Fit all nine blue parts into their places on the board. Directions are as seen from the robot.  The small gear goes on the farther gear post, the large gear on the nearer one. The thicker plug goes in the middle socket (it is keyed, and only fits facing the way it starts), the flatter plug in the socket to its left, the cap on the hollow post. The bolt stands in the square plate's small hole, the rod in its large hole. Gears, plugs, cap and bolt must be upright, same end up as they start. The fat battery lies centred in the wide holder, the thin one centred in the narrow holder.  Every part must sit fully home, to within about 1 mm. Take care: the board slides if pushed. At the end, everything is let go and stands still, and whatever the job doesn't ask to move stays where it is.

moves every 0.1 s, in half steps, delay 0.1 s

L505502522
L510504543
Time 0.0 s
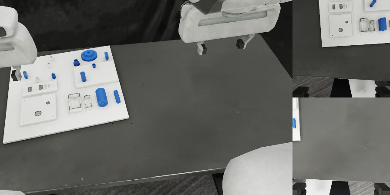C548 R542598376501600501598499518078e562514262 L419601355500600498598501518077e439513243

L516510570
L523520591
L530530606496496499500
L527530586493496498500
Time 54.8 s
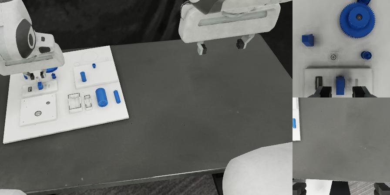C548 R542598376501600501598499518078e562514262 L407661421500600502597500524024e423534333

L540488567496500499507
L534500567
L522524556
L512540544
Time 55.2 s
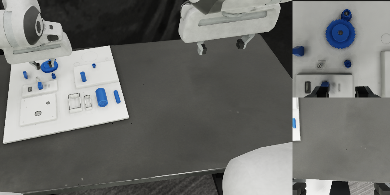C548 R542598376501600501598499518078e562514262 L414656428499600502597500524030e425534334

L505546534
L503544529
L502536525
L500528521
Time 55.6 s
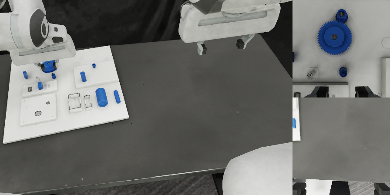C548 R542598376501600501598499518078e562514262 L415661431500600501597500524030e425538337

L500526519
L500524519
L500526519
L500520519
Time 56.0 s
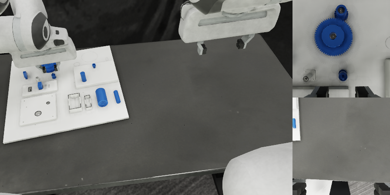C548 R542598376501600501598499518078e562514262 L415664431500600500597500524030e425540339

L499516517
L499512517
L499508517
L499508517
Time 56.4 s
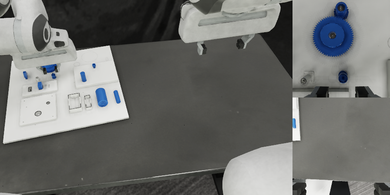C548 R542598376501600501598499518078e562514262 L415665431500600500597500524030e425541340

L499508517
L500508515
L501508510
L502506506
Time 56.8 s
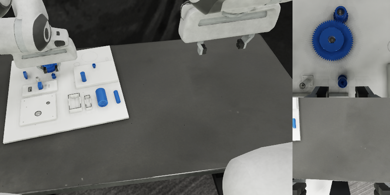C548 R542598376501600501598499518078e562514262 L415666433500600501597500524030e425542340

hold
hold
L501496497
L501496496
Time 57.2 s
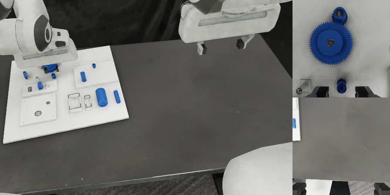C548 R542598376501600501598499518078e562514262 L415667434500600501597500524030e425543341

L501496496
L501496496
L501496497
L501496497
L501494497
L501494497
L501496497
L500500500
L499510498
L499518498
L499520498
L499526498
L500532500
L500534500
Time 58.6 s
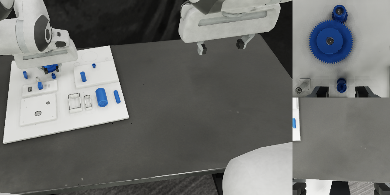C548 R542598376501600501598499518078e562514262 L415667433500600500597500524030e425544341

L499532503
L500530506
L499528509
L499524511
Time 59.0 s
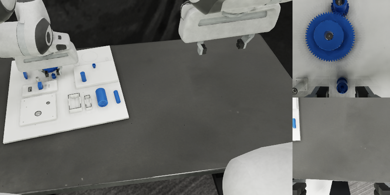C548 R542598376501600501598499518078e562514262 L415670432500600499597500524030e425545342

L499520511
L497518511
L497516511
L499516511502500499495
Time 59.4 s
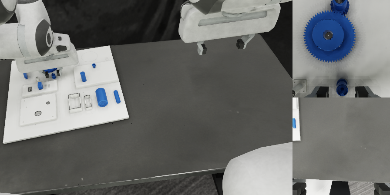C548 R542598376501600501598499518078e562514262 L415671432500600499597500524030e425545342

L498512507502500499495
L499506504500500500491
L499500503500500500491
L500496500500500500495
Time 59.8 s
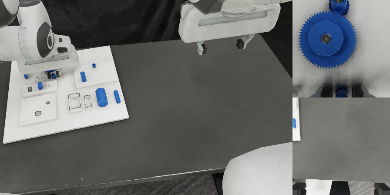C548 R542598376501600501598499518078e562514262 L415673433500600500597500524017e425547344

L499496498500500500494
L499498496500500500495
L501498496500500500494
L501498496500500500495
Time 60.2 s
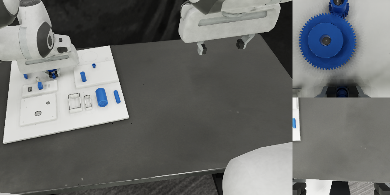C548 R542598376501600501598499518078e562514262 L415673434500600500597500524012e425547344

L501498496500500500495
L501498496500500500506
L501498496
L501498496
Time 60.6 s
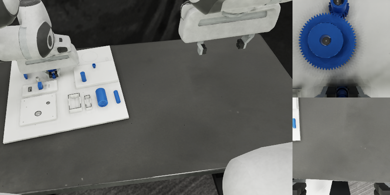C548 R542598376501600501598499518078e562514262 L415673434500600500597500524012e425547344

L501498496
L501498496
L501498496
L501498496
L501498496
L501498496
L501498496
L499498496
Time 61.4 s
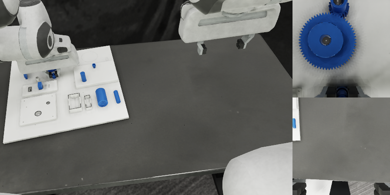C548 R542598376501600501598499518078e562514262 L415673434500600501597500524012e425547344

L499498498
hold
hold
hold
